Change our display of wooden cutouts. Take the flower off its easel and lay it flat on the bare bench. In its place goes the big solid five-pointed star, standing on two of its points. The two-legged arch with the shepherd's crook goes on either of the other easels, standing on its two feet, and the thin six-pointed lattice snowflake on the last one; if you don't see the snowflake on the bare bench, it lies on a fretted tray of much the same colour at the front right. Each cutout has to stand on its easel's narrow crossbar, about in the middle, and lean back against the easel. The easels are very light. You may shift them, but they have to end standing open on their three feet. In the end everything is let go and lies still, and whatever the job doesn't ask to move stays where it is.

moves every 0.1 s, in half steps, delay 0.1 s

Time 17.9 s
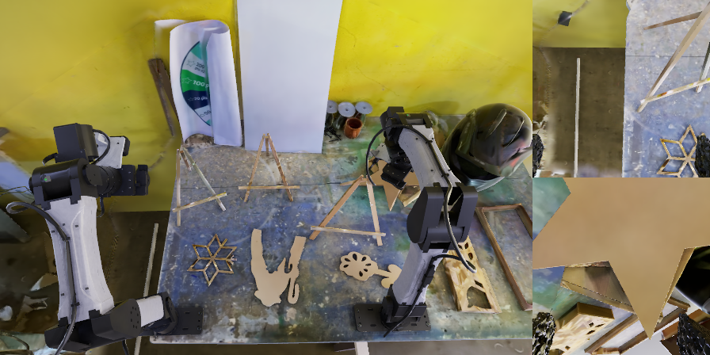C560 R606704368546589496563471572078 L419663343499587550600500502094

R505496513491486488500
R504498509490486486500
R505496513490484486500
R506496515490484486500
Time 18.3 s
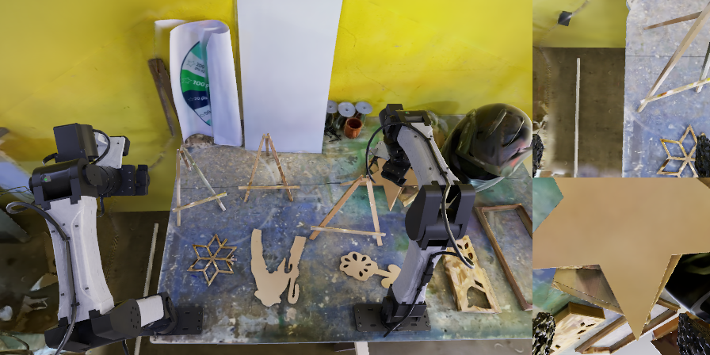C560 R606704371547588497559471575078 L419663343499587550600500502094

R506494517491486488500
R506496515493486487500
R504498509493490487500
R505500503493492489500
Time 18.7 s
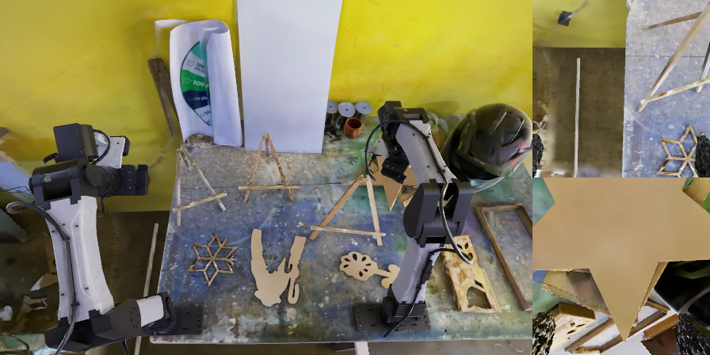C560 R606703373548588499555471578078 L419663343499587550600500502094

R505500503493492489500
R505500503493494489500
R505500503493494489500
R505500503493494489500
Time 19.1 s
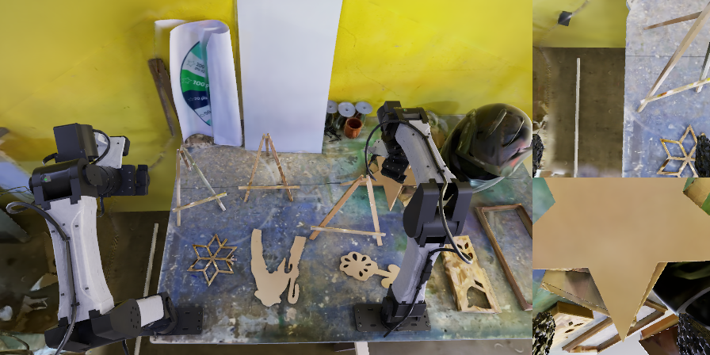C560 R606703373549587499554471579078 L419663343499587550600500502094

R504500499494496491500
R504498499497496495500
R504498499
hold
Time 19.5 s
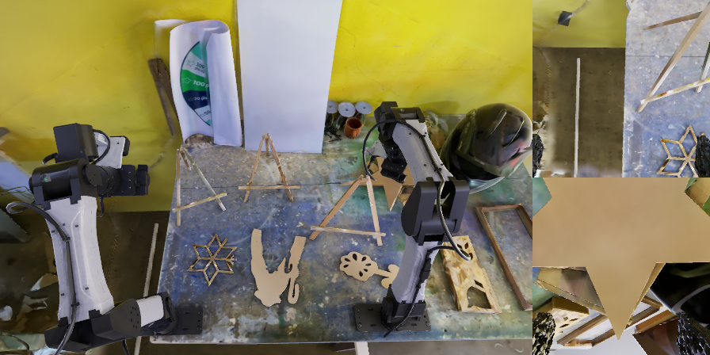C560 R607703374552585498551471581078 L419663343499587550600500502094

hold
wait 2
R506510509506500500500
R513520519510500499500
R520532522512500499500
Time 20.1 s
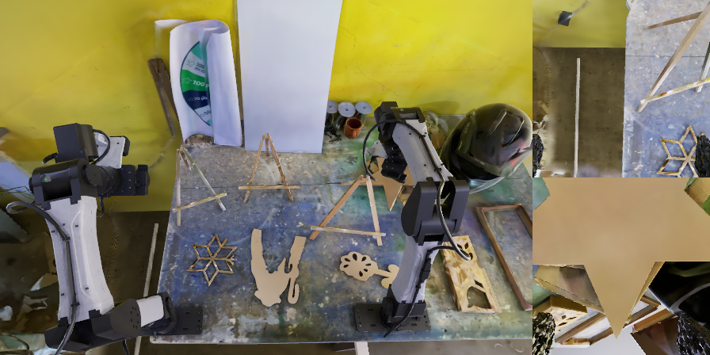C560 R607703374553585498550471581078 L419663343499587550600500502094

R524536523513500501500
R527532518513500501500
R530526513511502501500
R528520511511502501500
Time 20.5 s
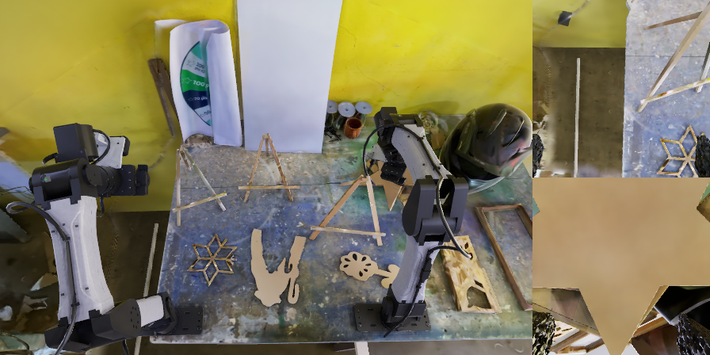C560 R609710375553585499549471582078 L419663343499587550600500502094

R521514511511502501500
R519512510511502501500
R517510508511504501500
R518508508510504499500
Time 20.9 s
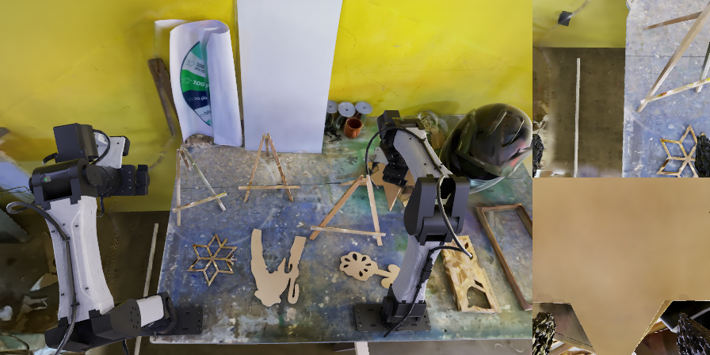C560 R611713375553585499549471582078 L419663343499587550600500502094

R518508508510504499500
R516508500506504500500
R517506494502504501500
R516504490
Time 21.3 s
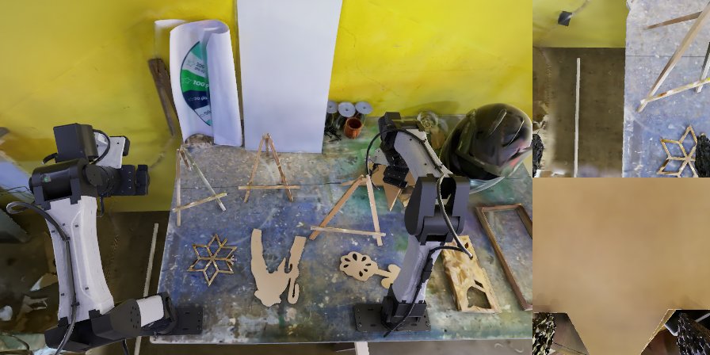C560 R612714375553585499549471582078 L419663343499587550600500502094

R514502492
R511502495
R509496502506502500500
R509494502506502500500
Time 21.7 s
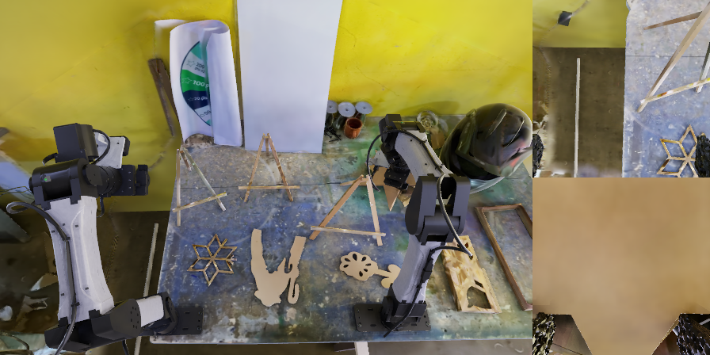C560 R613716373553585497549472583078 L419663343499587550600500502094

R509494502506502500500
R509494502506504500500
R509494502506504500500
R507494502506502500500
R502494501506502500500
R502492501
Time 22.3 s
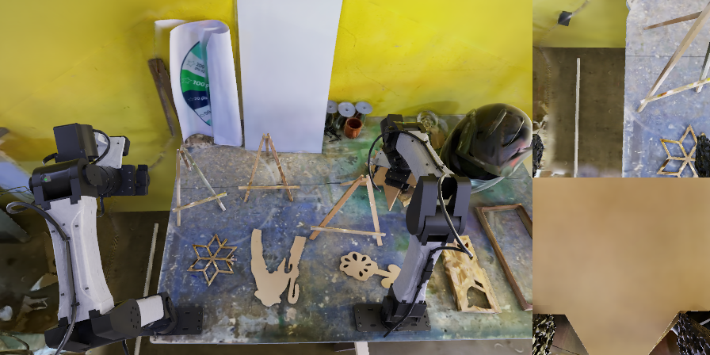C560 R614716373553585497550471582078 L419663343499587550600500502094

R500494502
hold
hold
hold
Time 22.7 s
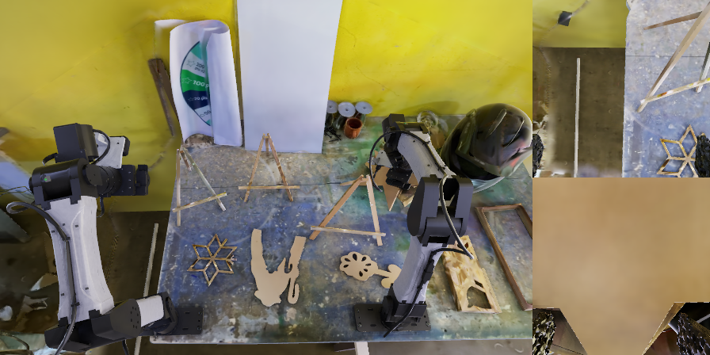C560 R614715373553585498550470581078 L419663343499587550600500502094

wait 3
R498500500500500500465
R498500500500500500465
R498500500500500500483
R498500500500500500491
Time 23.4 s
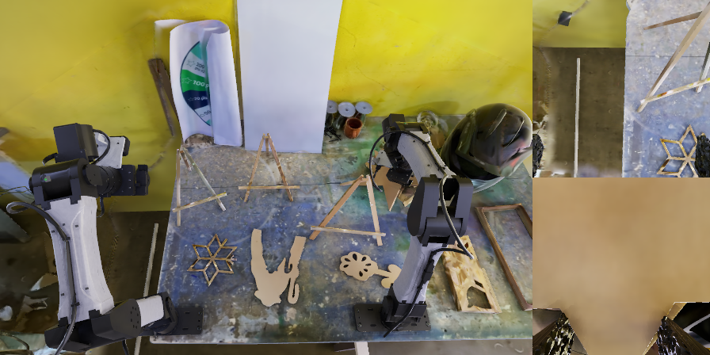C560 R614715373553585498550470581054 L419663343499587550600500502094

R498500500500500500491
R498500500500500500491
R497492497498500500490
R494482491496500501490
R491464490500500506490
R489446488502500510490
R488428486513502517490
R488416485522502523490
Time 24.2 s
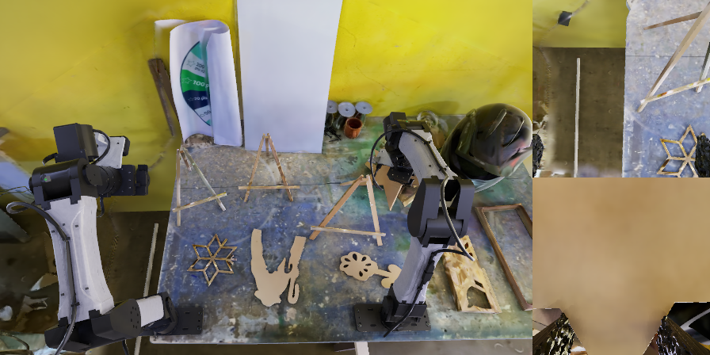C560 R613712373552586499551470581054 L419663343499587550600500502094

R488414476526502528490
R493418473529502532490
R490428468528500536490
R482440463525496539490
